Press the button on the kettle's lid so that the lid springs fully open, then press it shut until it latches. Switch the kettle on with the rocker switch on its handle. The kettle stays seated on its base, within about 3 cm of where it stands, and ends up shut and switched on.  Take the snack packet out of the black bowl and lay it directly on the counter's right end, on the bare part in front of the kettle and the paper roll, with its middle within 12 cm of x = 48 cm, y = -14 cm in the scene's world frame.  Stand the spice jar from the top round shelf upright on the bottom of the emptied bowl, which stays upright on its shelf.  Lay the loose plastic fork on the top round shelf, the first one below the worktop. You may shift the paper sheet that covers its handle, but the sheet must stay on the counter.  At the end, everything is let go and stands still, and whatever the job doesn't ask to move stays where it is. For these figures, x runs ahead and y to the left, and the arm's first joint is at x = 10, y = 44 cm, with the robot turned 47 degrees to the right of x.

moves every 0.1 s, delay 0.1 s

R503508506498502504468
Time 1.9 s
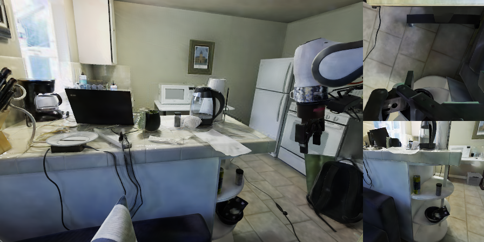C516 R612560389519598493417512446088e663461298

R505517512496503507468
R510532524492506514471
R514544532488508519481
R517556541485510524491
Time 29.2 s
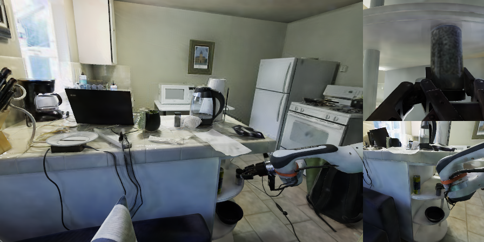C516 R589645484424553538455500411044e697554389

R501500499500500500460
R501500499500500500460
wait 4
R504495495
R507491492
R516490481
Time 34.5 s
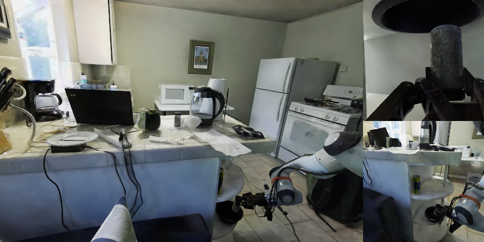C516 R591691480410536525470494405043e666568400

hold
R498504502499503500490
R495509503497506499490
R492515504496508498490
R490519504496509496490
R489522504495509495490
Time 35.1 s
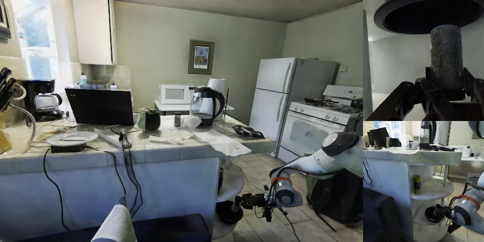C516 R591692481412536531464491407043e664568400

R489522504495509494490
R491522505495509494490
R493522504495508494490
R495522504495508493490
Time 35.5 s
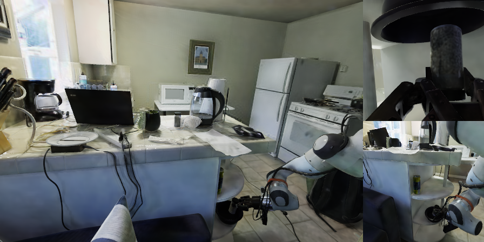C516 R587696482416539538455488412043e656569401

R495522503495507492490
R496521502496507491490
R497522500496506489490
R499522499496505488490
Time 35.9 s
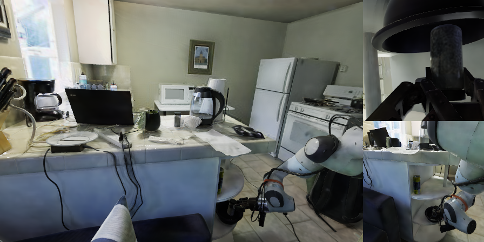C516 R585701484421544543447488416043e648570401

R501521498496504487490
R503519497496504487490
R503518496496503488490
R504517496496503488490e476499498
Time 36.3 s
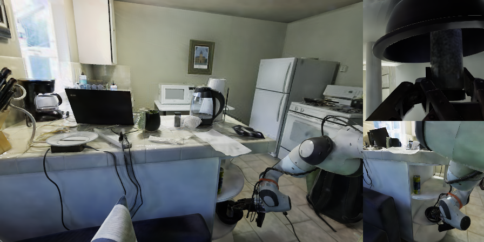C516 R584705485427552545443491418043e642570401

R505517495497503488490e474499497
R504516495497502489490
R503514494496501489490
R504510495496501491490
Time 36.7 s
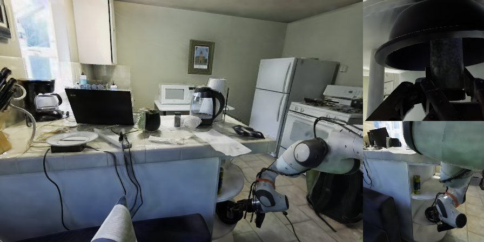C516 R584708485433557547440495420043e636570400

R507509495496502494490e489498499
R508508495496502495490
R508508494496502496490
R506506494496501497490
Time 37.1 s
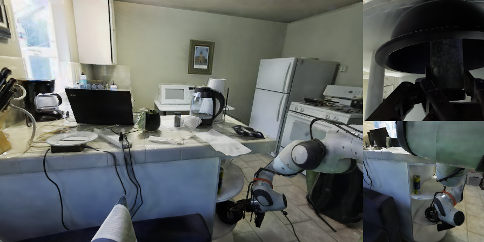C516 R584709485435560547440498420043e633570400

R505505494496502498490
R505505494496502498490
R504504495497501498490
R502502495
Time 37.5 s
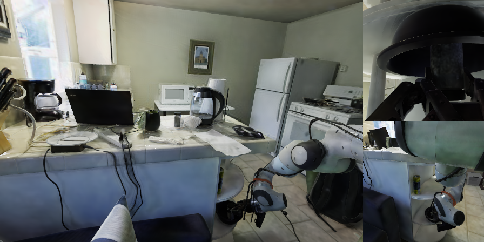C516 R585710485436562546439497421043e633570400

R500501496
R500500497
R500500497
R500500497
R500500498
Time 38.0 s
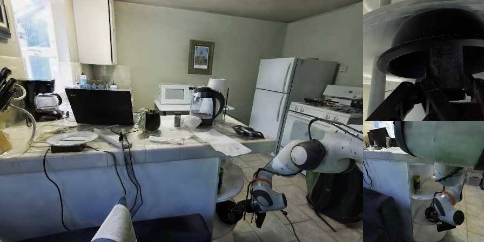C516 R585710484437563546439497421043e633570400

hold
hold
hold
hold
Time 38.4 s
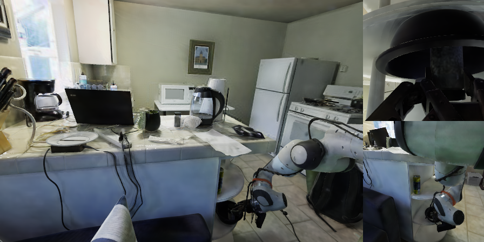C516 R585710484437563545439496421043e633570400

hold
R500500500500500500527
R500500500500500500527
R500500500500500500527
R500500500500500500519
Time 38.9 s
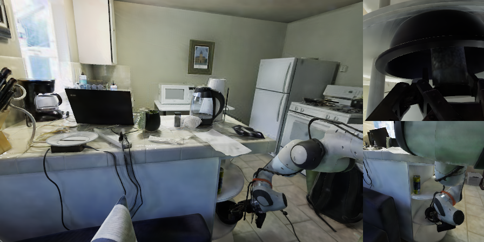C516 R585710484437563545439496421056e633570400

R500499501500500500510
hold
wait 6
R505496496501500502500
R510492492502500503500
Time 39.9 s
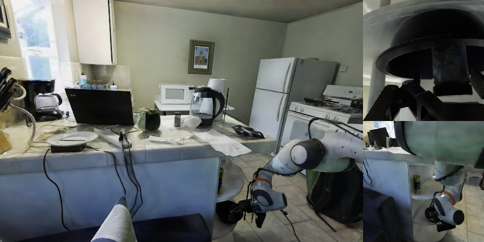C516 R585710484437563545439496421070e633569400

R517485489503500505500
R521479488505500507500e512468515
R529471484504499511500e515461516
R534465478502497513500
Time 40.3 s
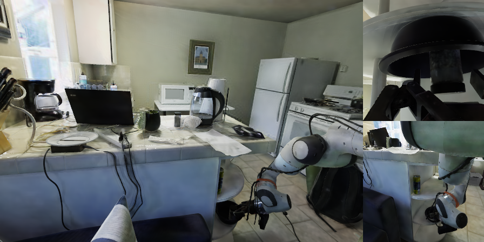C516 R589708481435561545439494421070e636565403

R538460472496492517500
R540456468490489522500
R541448464486487523500e536466510
R541443462484487523500e535466508
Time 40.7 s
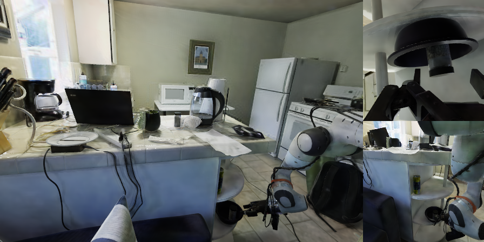C516 R602700473423553537448482417070e642555406

R532434459486492515500
R521427458488496507500
R509419457491500499500
R502412455492502495500
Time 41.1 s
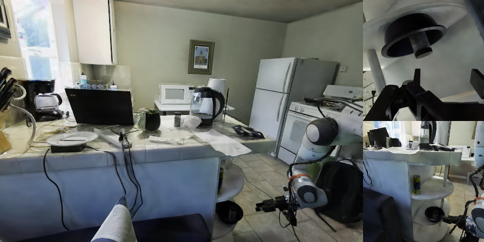C516 R616683463415548524456463418070e649539408

R500408453493503491500
R502408452494504488500
R503408453494505488500
R504408455495506488500
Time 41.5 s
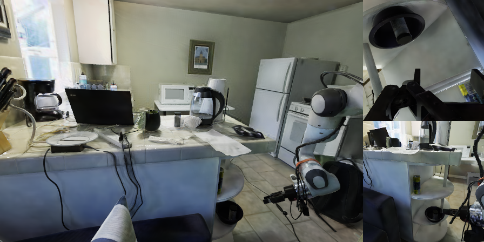C516 R618663453420556523451462422070e646514405

R503407460496506489500
R502407465497506490500
R498405471498506492500
R496404475498505493500
